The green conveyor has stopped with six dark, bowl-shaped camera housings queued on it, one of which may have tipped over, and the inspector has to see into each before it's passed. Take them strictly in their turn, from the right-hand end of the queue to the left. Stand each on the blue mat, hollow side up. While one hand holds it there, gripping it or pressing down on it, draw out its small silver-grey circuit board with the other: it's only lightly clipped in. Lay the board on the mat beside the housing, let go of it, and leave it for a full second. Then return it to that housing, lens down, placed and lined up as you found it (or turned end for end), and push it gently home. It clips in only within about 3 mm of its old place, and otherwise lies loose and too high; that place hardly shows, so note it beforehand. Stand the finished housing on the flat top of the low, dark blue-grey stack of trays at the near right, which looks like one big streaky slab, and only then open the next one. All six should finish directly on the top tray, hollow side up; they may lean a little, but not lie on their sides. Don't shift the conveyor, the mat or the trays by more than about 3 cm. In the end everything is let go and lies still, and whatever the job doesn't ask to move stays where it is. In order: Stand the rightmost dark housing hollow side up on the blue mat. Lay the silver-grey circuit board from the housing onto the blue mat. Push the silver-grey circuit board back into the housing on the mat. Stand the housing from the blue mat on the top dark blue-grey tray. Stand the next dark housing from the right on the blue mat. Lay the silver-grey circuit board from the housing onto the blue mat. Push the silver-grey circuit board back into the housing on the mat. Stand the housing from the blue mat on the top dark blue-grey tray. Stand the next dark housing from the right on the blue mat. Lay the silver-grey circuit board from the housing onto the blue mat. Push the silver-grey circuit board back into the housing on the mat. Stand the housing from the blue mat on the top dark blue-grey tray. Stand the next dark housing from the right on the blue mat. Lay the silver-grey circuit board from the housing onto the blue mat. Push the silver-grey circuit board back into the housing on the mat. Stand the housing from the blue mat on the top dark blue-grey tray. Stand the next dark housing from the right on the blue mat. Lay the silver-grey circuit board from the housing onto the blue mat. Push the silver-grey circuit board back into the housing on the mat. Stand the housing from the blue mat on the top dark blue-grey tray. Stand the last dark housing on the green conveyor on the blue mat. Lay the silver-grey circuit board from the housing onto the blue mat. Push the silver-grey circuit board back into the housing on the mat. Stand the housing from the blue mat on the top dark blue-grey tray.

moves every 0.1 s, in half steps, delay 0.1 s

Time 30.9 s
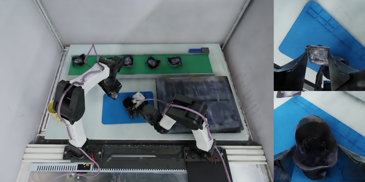C560 R487732362434524571573500568076 L464717371480597513574506567039

L579472455478500484490
L594494459480498483490
L601510464481496484490
L590534470482496483490
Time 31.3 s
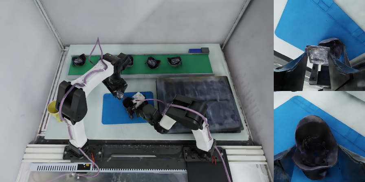C560 R487732362434524571573500568076 L476712365487599506576506564039

L573546477487494482490
L556552485488492481490
L547554492490492483490
L542542499492494486490
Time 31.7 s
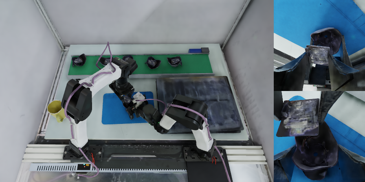C560 R487732362434524571573500568076 L482716361491600501576506565039

L538538501496496488490
L532534499497498490490
L526534498496498491490
L524532499496498491490
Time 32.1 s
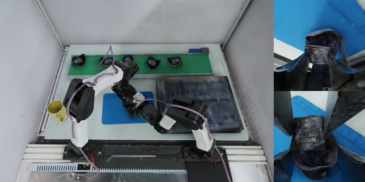C560 R487732362434524571573500568076 L485721361493600500576505565039

L523530500496498491490
L522532499497498492490
L520532497495498494490
L522528499495498494490
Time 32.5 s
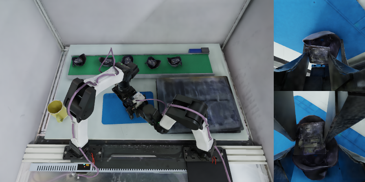C560 R487732362434524571573500568076 L486724361494600500576504565039

L522522499495498494490
L519516498495498494490
L518514497495498494490
L515512496495498494490
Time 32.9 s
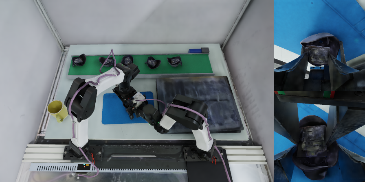C560 R487732362434524571573500568076 L486725361495600500576504565039

L515512496495498494490
L512512496496498495490
L510508497
L506504498
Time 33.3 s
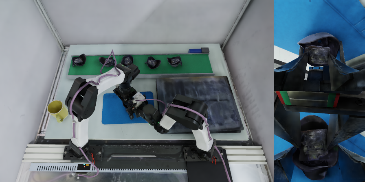C560 R487732362434524571573500568076 L488727361496600499575504566039

hold
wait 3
L496504498497500502490
L495508496495500504490
L496510495495500504490
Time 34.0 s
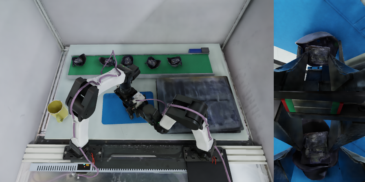C560 R487732362434524571573500568076 L489727360497600498575503566039

L496508495
L498504497
L498502497
L498504497496500501490
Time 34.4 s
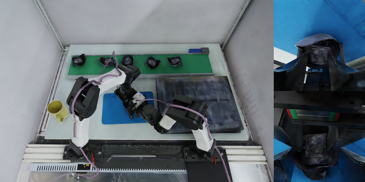C560 R487732362434524571573500568076 L488729360496600497575505566039

L498506497
L500510497
L500510497
L499512498496500501490
L502514499
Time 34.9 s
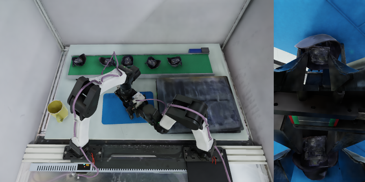C560 R487732362434524571573500568076 L489730359496600495575506566039

L500512500
L500510500
L500510500
L500510500
L500510500
L499510498
L499508498
L499508498
L499508498
L499508498
L499508498
L499508498
L499508498
L499508498497500502518
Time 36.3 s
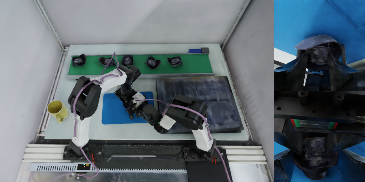C560 R487732362434524571573500568076 L489731359496600494575507566039

L499508498497500502518
L497506500497500502516
L495500496498500501508
L495500496498500501508
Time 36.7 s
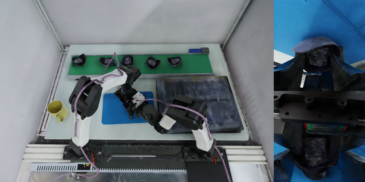C560 R487732362434524571573500568076 L489732360497600494575506566048

L495500496498500501508
L491472502500502503508
L488446507502504503508
L468426511509512506507
L451410512516520505500
L441408515521524504500
R503482500 L421402522529528505500
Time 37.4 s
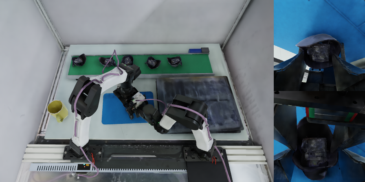C560 R487732362434524571573500568076 L488728360494600495577508563056

R501460502 L401408525532528509500
R500442500 L396424526533528507500
R498442501 L394436525533530510500
R494446505505500506490 L397440530534532509500
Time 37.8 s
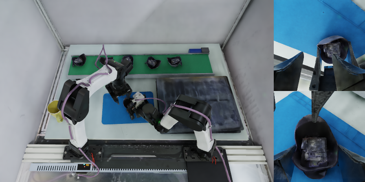C560 R489733361435530570573498568076 L475719362492600504584505554056

R487444510508500514490 L403438538538532507500
R483444510509500516490 L404436542540532507500
R483442510510500517490 L405436544542532506500
R483442510510500517490 L407438543542532506500
